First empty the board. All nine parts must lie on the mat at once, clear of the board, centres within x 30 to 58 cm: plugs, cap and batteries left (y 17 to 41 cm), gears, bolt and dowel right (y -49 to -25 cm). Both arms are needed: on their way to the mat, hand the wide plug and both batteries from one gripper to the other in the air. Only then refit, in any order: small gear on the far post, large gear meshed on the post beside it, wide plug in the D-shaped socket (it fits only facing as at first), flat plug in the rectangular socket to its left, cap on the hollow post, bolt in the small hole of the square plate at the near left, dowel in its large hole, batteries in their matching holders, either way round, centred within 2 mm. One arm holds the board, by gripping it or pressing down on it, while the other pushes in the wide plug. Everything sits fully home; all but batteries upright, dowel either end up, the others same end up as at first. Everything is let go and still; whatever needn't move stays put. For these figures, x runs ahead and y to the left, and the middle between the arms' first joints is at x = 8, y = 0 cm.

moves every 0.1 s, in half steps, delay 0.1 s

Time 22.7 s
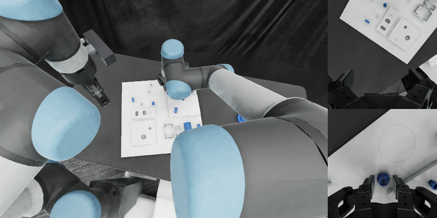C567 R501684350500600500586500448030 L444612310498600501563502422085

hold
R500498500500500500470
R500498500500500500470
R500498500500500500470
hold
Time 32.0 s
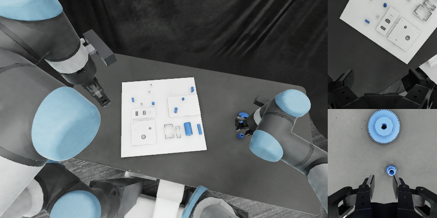C567 R578674295500600499586500449030 L444612310498600501563502422085

R499492504
R500494503
R500494503
R502496501
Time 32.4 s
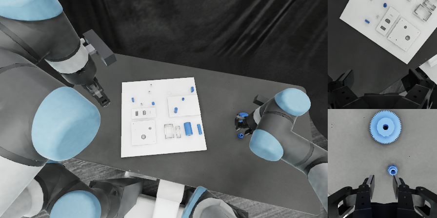C567 R578673296500600499586500448030 L444612310498600501563502422085

hold
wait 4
R493500512
R472498544
R435496591
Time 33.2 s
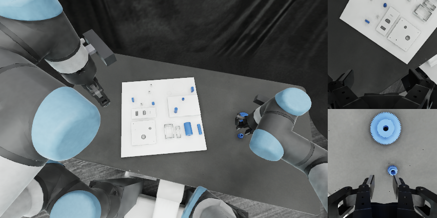C567 R578673296500600500586500448030 L444612310498600501563502422085

R387498640
R330502679
R351506650
R309514657
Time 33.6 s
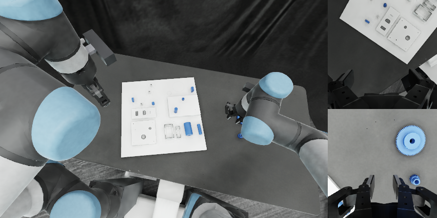C567 R567672311500600500586500448030 L444612310498600501563502422085

R273522651
R311520616
R286526606
R292530585
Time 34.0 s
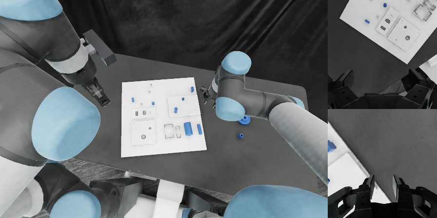C567 R544673329500600500586500448030 L444612310498600501563502422085

R318528565
R366522544
R415516524
R453510511
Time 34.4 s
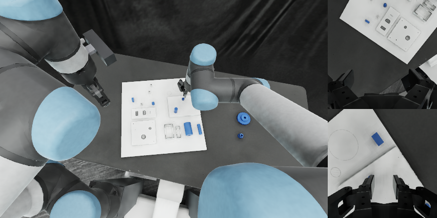C567 R523676338500600500586500448030 L444612310498600501563502422085

R476508504
R489506501
R493506499
R496506499
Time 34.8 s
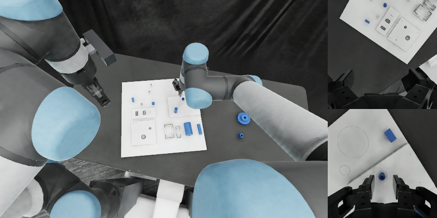C567 R519676339500600500586500448030 L444612310498600501563502422085

R498504499
hold
hold
hold
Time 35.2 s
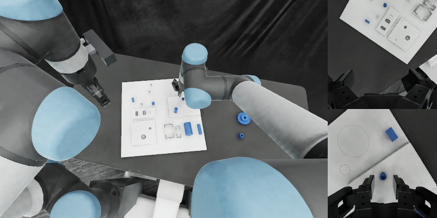C567 R518677339500600500586500448030 L444612310498600501563502422085

hold
R501500498
R500502500
R500504500
R500506500
R500508500
R500510500
R501512498
R501512498
R500512497
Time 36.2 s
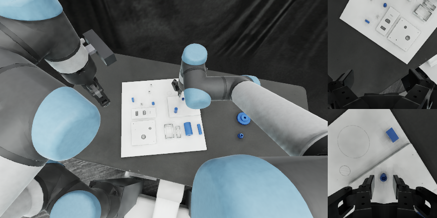C567 R518678339500600500586500448030 L444612310498600501563502422085

R500512497
R500512497
R500512497
R500512497
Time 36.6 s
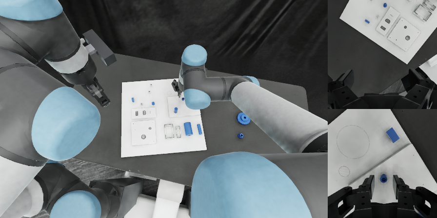C567 R518679339500600500586500448030 L444612310498600501563502422085

R500512497
R500512497
R500512497
R500512497
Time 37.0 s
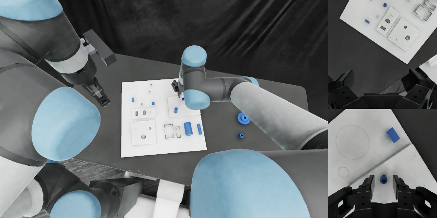C567 R518680339500600500586500448030 L444612310498600501563502422085

R500512497
R500512497
R500512497
R500512497
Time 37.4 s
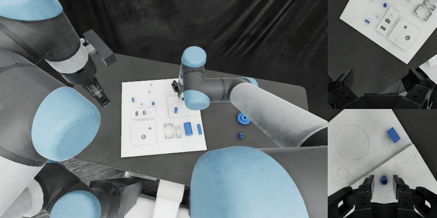C567 R518681339500600500586500448030 L444612310498600501563502422085

R500512497
R500510497
R500508497
R500506497
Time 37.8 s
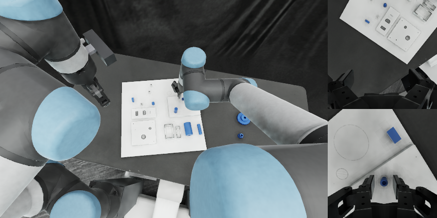C567 R518682339500600500586500448030 L444612310498600501563502422085

R500506497
R500504497
R500502497
hold
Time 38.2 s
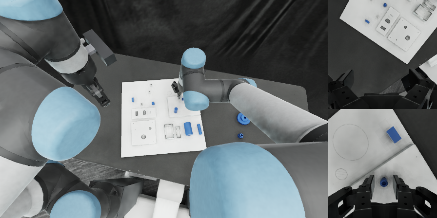C567 R518682339500600500586500448030 L444612310498600501563502422085

hold
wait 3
R499498502500500500470
R500498500500500500470
R500498500500500500470
